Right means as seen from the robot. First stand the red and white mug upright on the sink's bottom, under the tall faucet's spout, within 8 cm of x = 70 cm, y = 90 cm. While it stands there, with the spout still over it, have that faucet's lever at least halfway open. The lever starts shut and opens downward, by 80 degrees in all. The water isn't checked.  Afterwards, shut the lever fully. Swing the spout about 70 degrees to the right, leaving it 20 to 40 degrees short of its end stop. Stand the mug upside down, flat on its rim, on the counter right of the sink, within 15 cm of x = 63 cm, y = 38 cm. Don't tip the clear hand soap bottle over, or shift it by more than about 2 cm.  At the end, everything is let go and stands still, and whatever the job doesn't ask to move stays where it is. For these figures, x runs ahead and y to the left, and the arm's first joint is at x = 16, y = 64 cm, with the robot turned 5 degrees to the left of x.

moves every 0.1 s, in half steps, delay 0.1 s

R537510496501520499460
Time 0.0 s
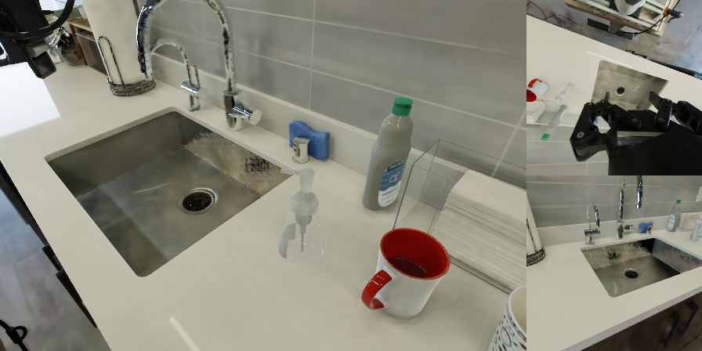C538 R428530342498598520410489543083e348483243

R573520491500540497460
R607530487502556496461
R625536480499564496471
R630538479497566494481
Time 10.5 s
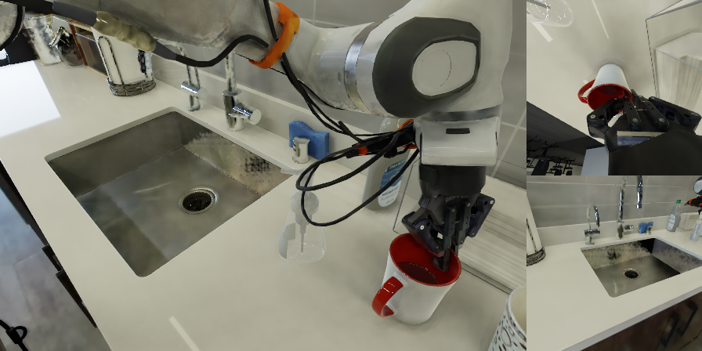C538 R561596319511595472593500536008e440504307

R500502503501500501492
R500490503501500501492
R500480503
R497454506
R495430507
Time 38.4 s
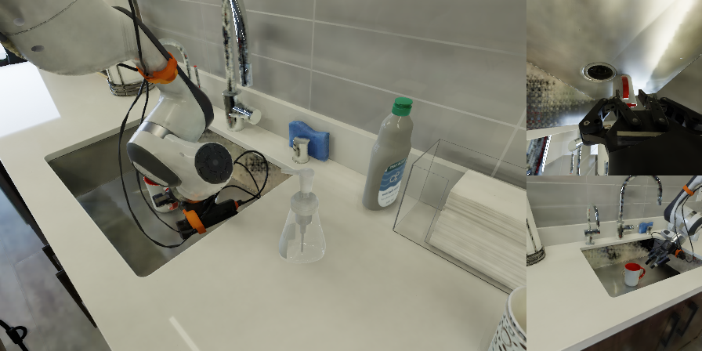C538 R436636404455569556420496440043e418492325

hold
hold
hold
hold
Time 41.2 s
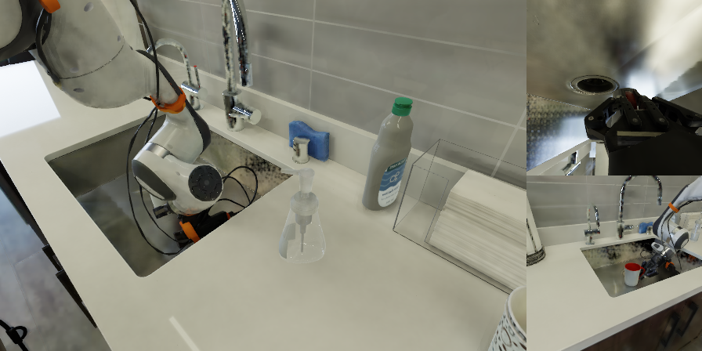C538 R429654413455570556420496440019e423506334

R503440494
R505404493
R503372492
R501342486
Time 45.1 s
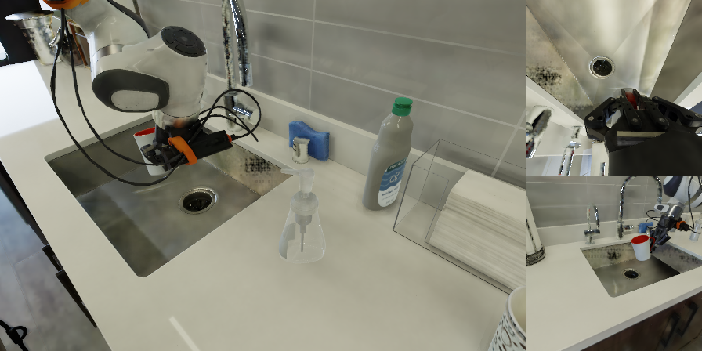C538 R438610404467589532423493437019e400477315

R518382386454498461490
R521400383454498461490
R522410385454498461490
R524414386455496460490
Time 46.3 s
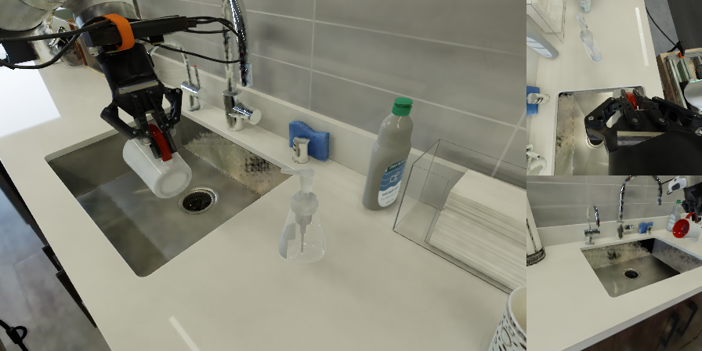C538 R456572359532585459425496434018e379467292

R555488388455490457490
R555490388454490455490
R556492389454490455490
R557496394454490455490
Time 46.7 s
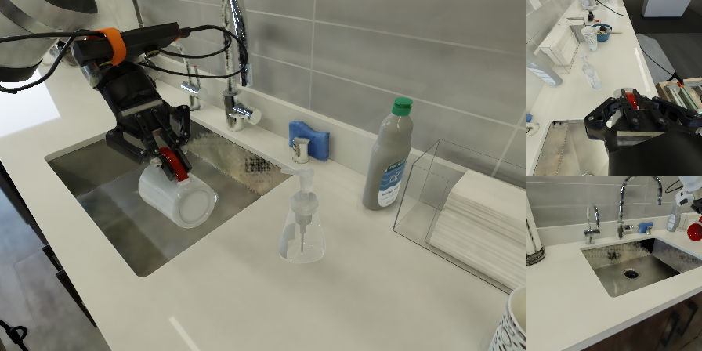C538 R466570342552564443427498431018e379467292

R557500396454490455490
R555508406455490457490
R554516413458490457490
R552528426459490458490
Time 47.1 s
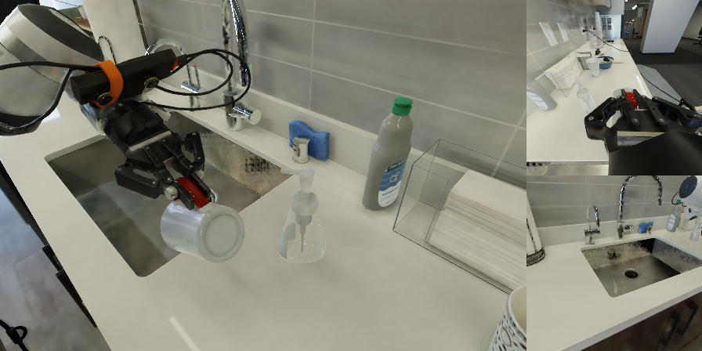C538 R477569325569531434431500428018e383468296

R550538436459492461490
R548550446461492463490
R549560453461494463490
R535548468471496475490
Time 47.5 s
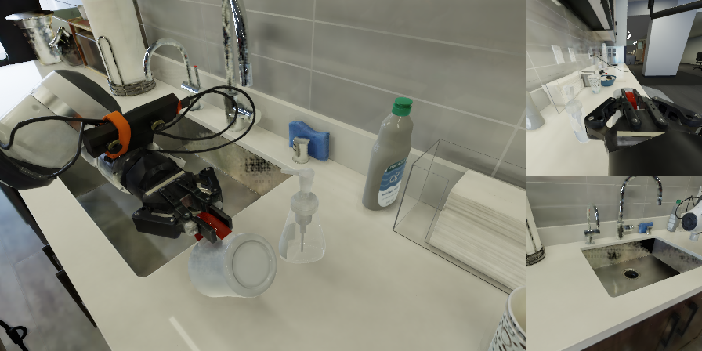C538 R485574315576503435434501424018e393472306

R523534484482500486490
R512514495490502492490
R506496500494502497490
R502488496
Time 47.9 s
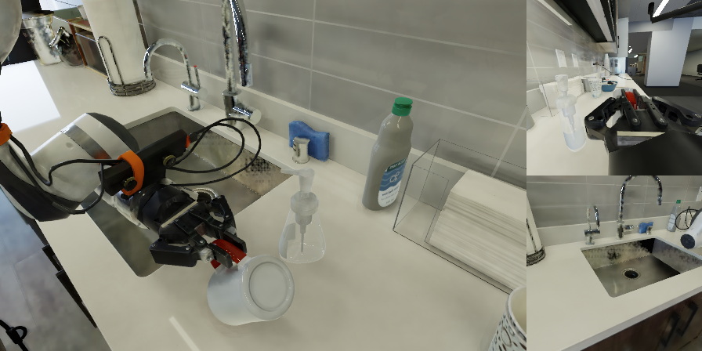C538 R488580313576492436436500423018e403479316

R499490493
R498492491
R496496493
R497498494
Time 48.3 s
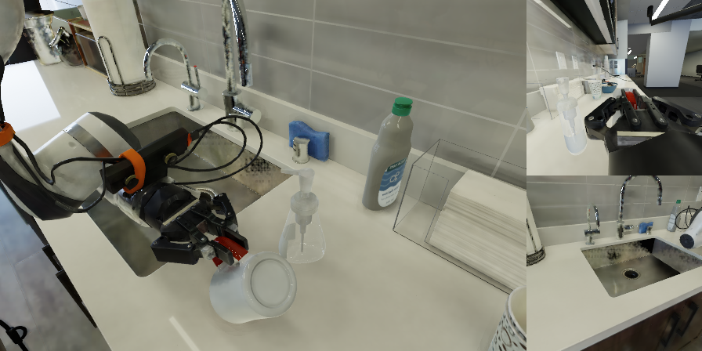C538 R489579313576490436435501424018e403479316

R497500497
hold
hold
hold
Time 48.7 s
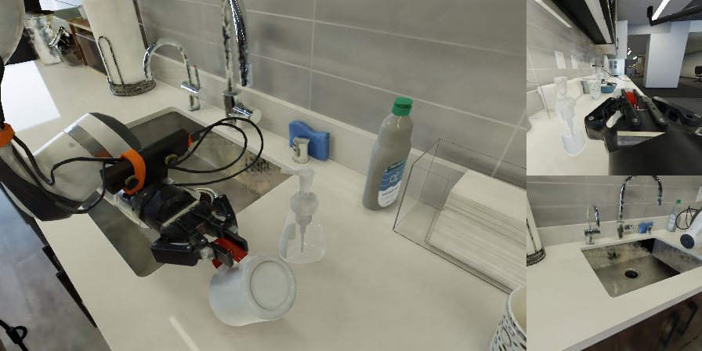C538 R488579312576490435435500424018e404479316

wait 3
R500510500
R500520500
R500530500
R500538500
R494544505506500503490
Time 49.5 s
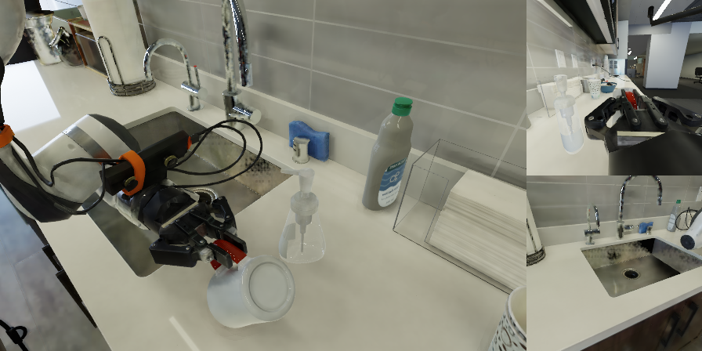C538 R488580312576490436435498424018e404479316

R488548514510500505490
R482552522515500511490
R475554526521502514490
R466558525523504517490
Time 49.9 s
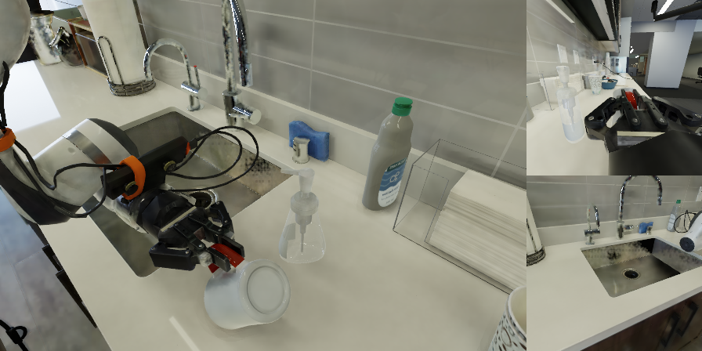C538 R487583314577493437437496423018e404480317

R459570529527506524490
R456582532528504528490
R458592531528504531490
R459596524527504530490
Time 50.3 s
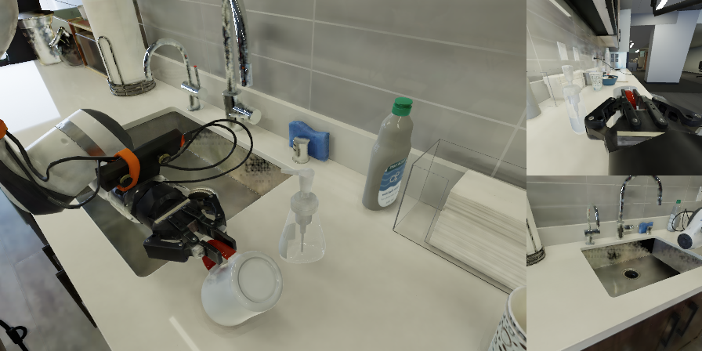C538 R484584317577499437437498423018e402479316

R462598518526504528490
R465602513523504528490
R466604510523504528490
R467606508523504528490
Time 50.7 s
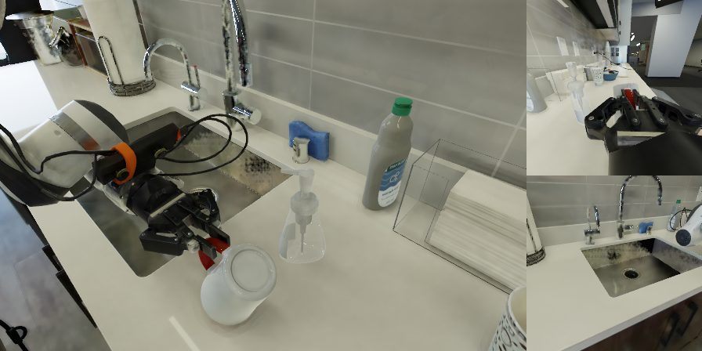C538 R481586320578505437437499422018e400477315

R467610506523504528490
R467612503521506529490
R469608499520506528490
R473596495517508525490
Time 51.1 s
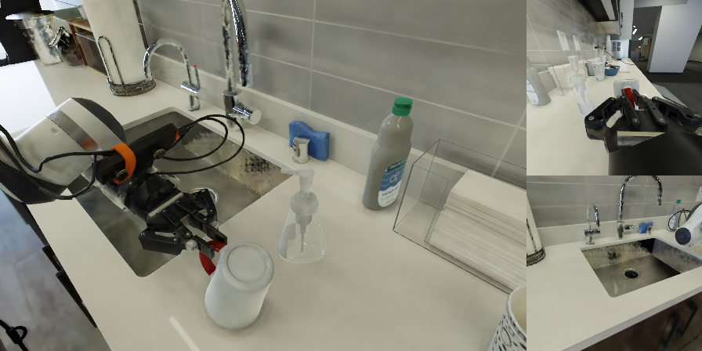C538 R480589323578510438438500421018e400477315

R476584492515508519490
R481574491512508516490
R482568492511508515490
R485566492511508515490
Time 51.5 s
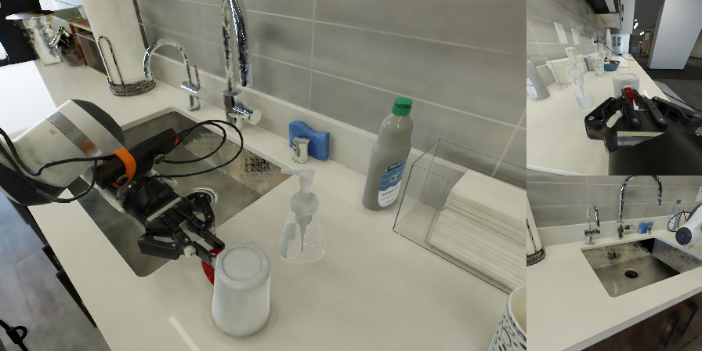C538 R479593323578515439438499421018e400477315

R485564492511508515490
R489558494509508510490
R493548498508506509490
R493548498508504509490
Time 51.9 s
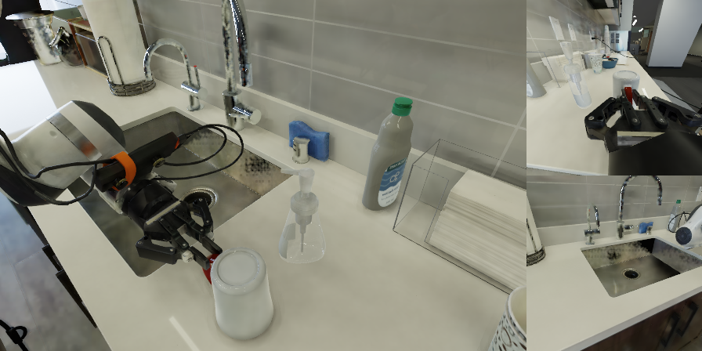C538 R477595322576518438437499422018e400477315

R493548498508504509490
R493548498508504509490
R494530500508504509524
R494512500508504509524
R483506511508504509524
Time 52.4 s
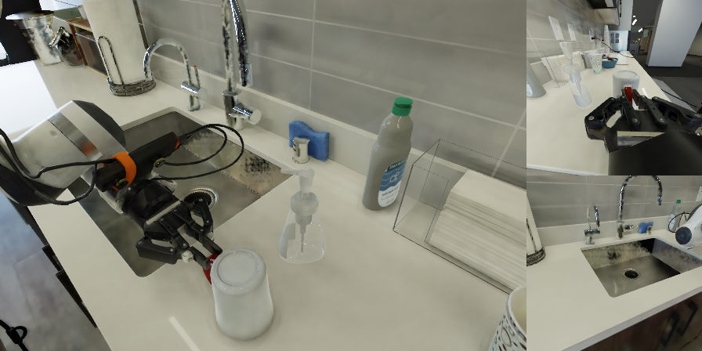C538 R477595322576518438437499422018e400477315

R472488523504502504515
R448466547501500501506
R430446569
R426406576
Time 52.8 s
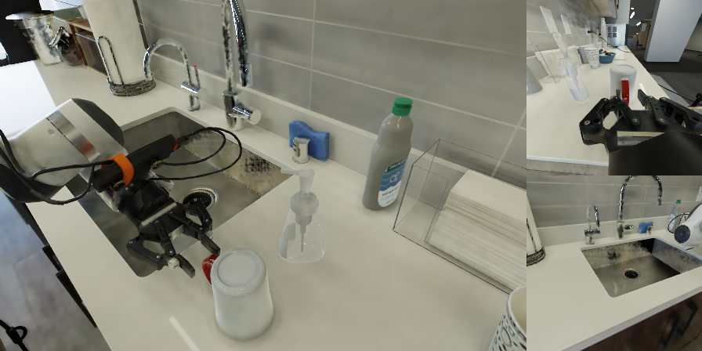C538 R473597324573524436435498424041e399476314

R430374572
R454390547
R473420524
R487452506
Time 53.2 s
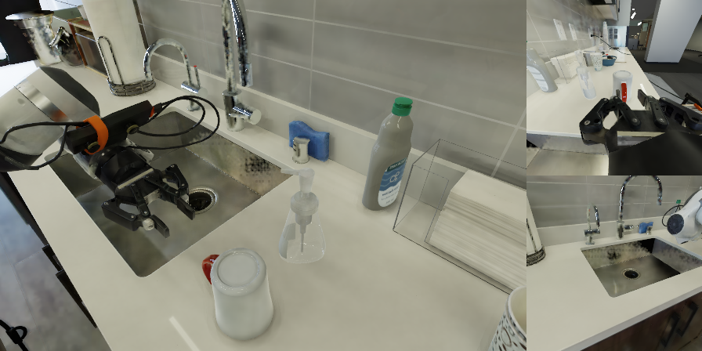C538 R464586333574524437436499423041e391473311

R490472498
R489480497
R490480498
R490482501
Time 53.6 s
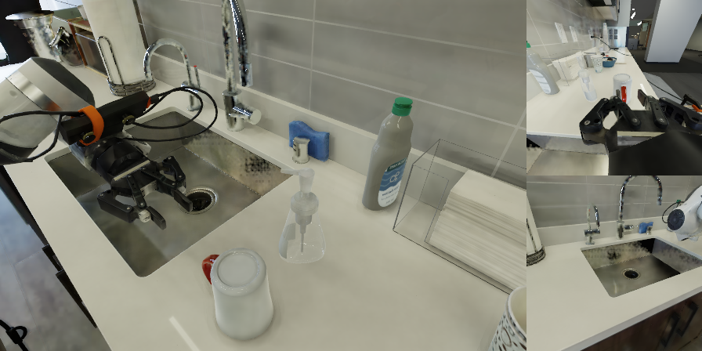C538 R464583333574524437436499424041e389472309

R493484504
R494488503
R497494500
hold
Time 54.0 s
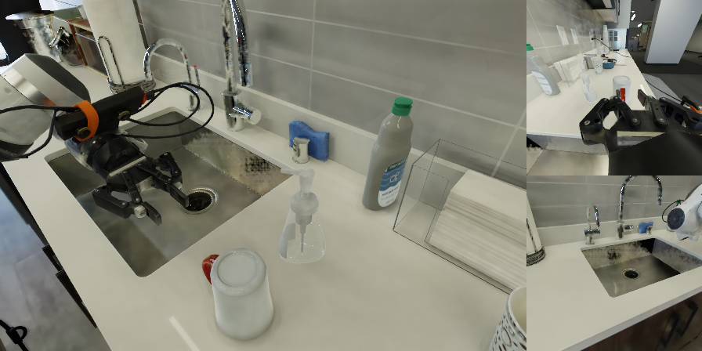C538 R463581334575523437436499423041e387471308

hold
R503502500
R503502500
R503502500
R503502500
R501502501
R503502503
R503502503
R503502503
R503502503
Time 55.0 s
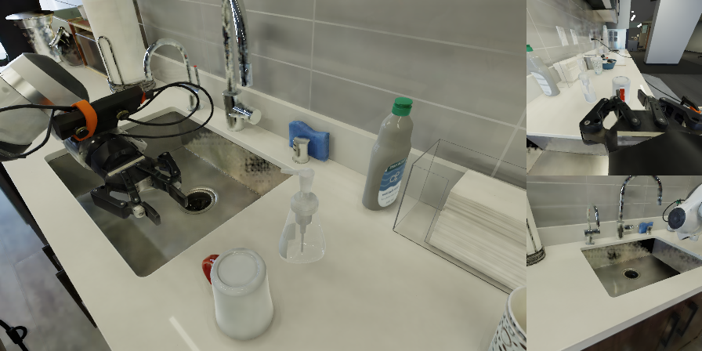C538 R463581333574522437436499423041e387471308

R501502504
R501502504
R501502504
R501502504
R501502504
R501504501
R501504501
R501504501
R501504501
R501504501
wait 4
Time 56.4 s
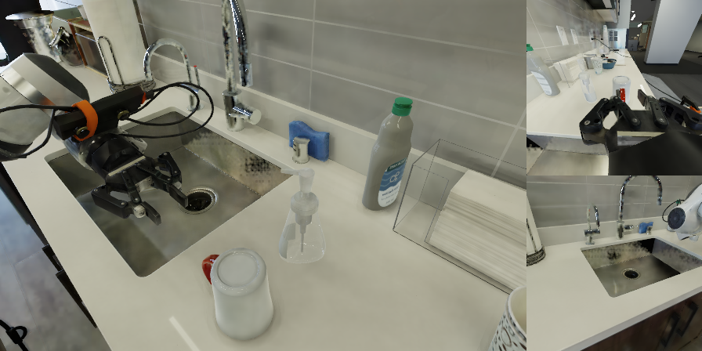C538 R463581334574523437436499423041e387471308

done
